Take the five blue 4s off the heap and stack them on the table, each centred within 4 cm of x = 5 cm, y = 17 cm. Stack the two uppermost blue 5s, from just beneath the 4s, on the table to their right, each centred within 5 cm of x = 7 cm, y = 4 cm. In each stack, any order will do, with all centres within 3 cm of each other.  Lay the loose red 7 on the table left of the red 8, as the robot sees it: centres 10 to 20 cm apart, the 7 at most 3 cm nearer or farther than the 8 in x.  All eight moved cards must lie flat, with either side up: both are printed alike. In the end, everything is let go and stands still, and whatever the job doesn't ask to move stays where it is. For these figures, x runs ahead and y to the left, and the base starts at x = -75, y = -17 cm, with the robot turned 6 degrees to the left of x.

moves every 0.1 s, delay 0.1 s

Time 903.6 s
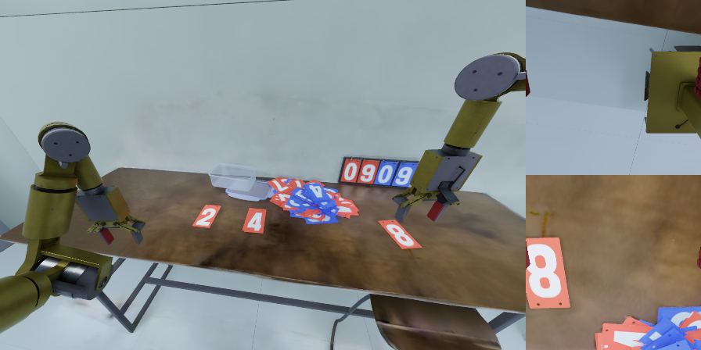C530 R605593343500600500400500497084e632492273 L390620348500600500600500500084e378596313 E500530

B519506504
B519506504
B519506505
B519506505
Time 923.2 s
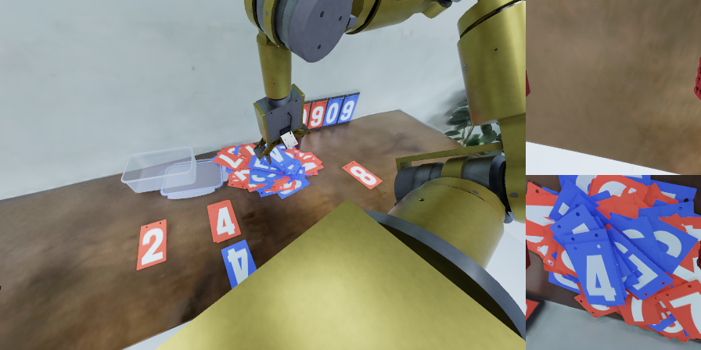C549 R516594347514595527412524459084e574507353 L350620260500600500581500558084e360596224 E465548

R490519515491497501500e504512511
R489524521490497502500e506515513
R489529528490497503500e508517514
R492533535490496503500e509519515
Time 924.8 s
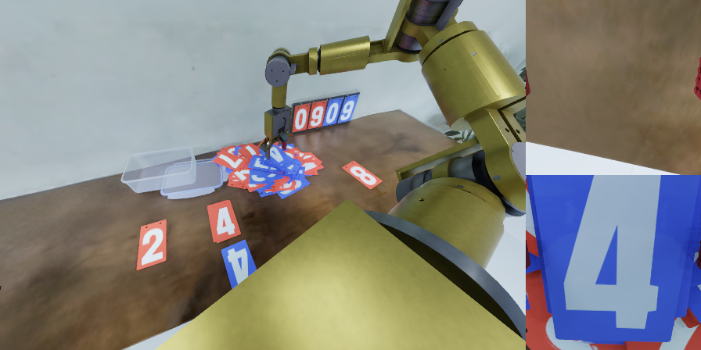C549 R516634393501600501422502438084e584527368 L350620260500600500581500558084e360596224 E465548

hold
R500501500
R500502500
R499502499500500501500
R500502499
R501502500
hold
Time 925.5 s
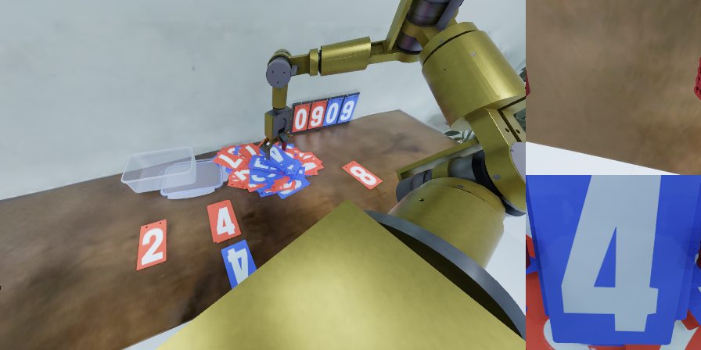C549 R516635393500600501422501438084e584528368 L350620260500600500581500558084e360596224 E465548

R500502500
R500503500
R500502500
hold
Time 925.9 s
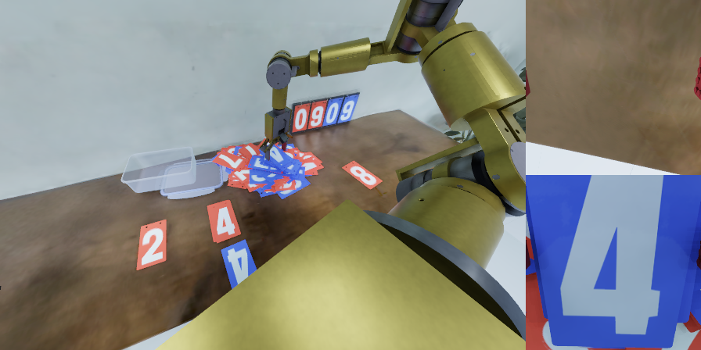C549 R516636393500600501422501438084e584528368 L350620260500600500581500558084e360596224 E465548

hold
hold
hold
R500501500
R500502500
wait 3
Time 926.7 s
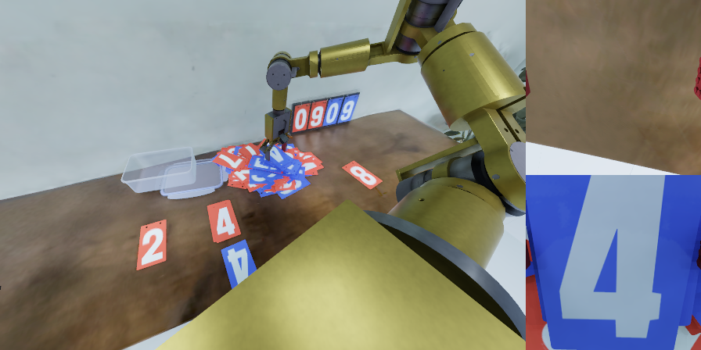C549 R516637393500600501422501438084e584528368 L350620260500600500581500558084e360596224 E465548

hold
R500500500500500500495
R499500500500500500495
R500500500500500500492
R500500500500500500492
R500500500500500500492
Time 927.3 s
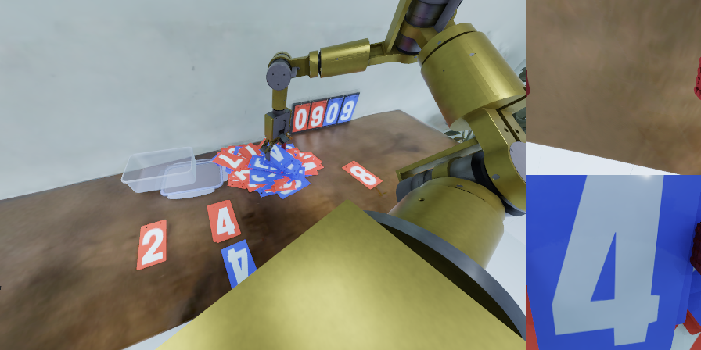C549 R515637393500600501422501438078e584528368 L350620260500600500581500558084e360596224 E465548

R500500500500500500492
R500500500500500500492
R500500500500500500495
R500500500500500500506
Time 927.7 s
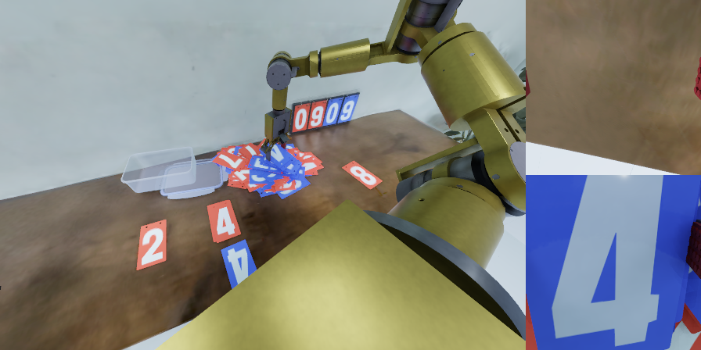C549 R515636393500600501422501438076e584528368 L350620260500600500581500558084e360596224 E465548

R497494500
R495488501
R493474487500503500500
R491462473500507500500
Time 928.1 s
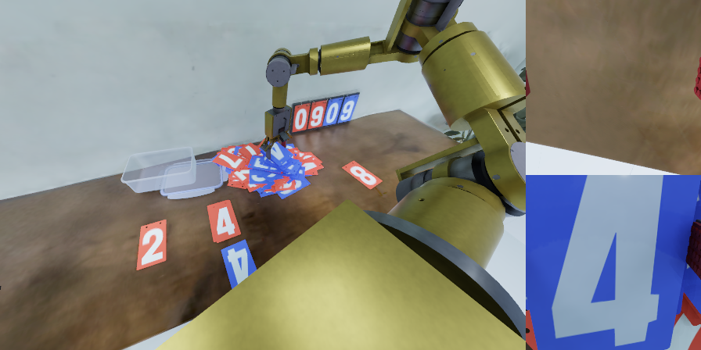C549 R515633393500600501420501440076e584527368 L350620260500600500581500558084e360596224 E465548

R488461464500507501500
R486465458500507501500
R486467456500507500500
R486469456500507500500
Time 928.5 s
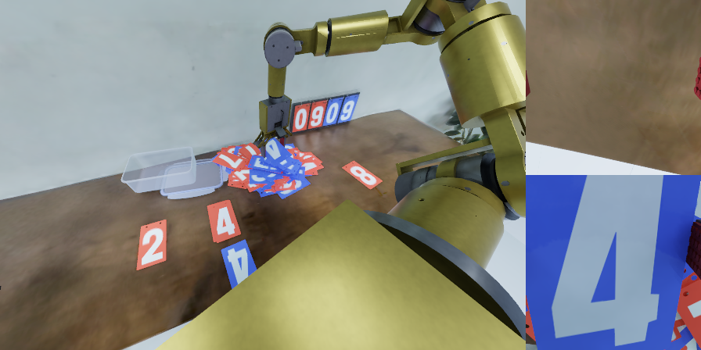C549 R510618376500600500413500450076e584517362 L350620260500600500581500558084e360596224 E465548

R486470455500507500500
R486470455501507500500
R492482475501503500500
R498495495
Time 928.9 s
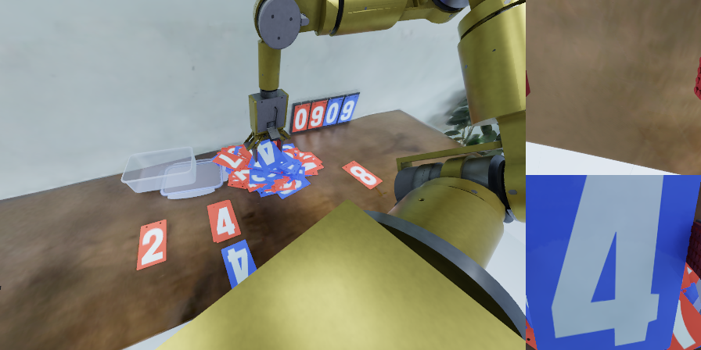C549 R505605357500600500408500460076e580508356 L350620260500600500581500558084e360596224 E465548

hold
hold
R499503498e497501501
R495510493501501498500e489503502
R489519485502501497500e476507503
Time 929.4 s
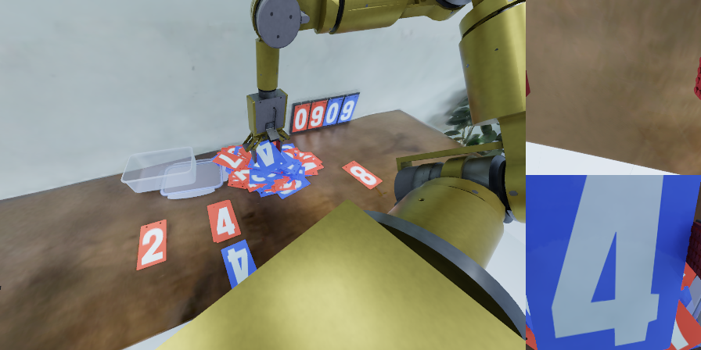C549 R505606356501600501408501460076e578508355 L350620260500600500581500558084e360596224 E465548

R484527475503500496500e467510504
R481533467504500496500e459515503
R478537457504500497500e453519502
R478539447e451524500
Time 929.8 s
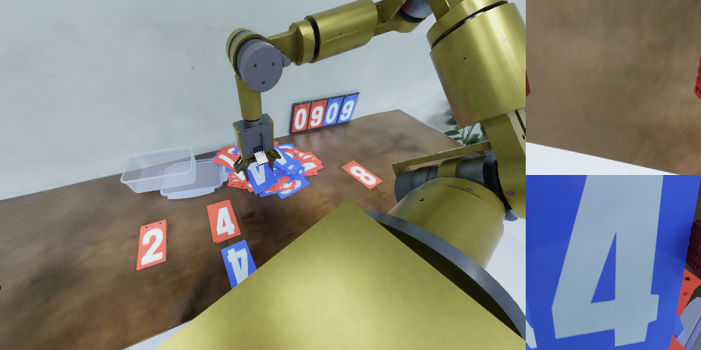C549 R497618345506600506408508463076e564513356 L350620260500600500581500558084e360596224 E465548

R479540438e450528497
R481537430499498501500e451531493
R484533425497497503500e454532491
R488527424496497503500e459531489
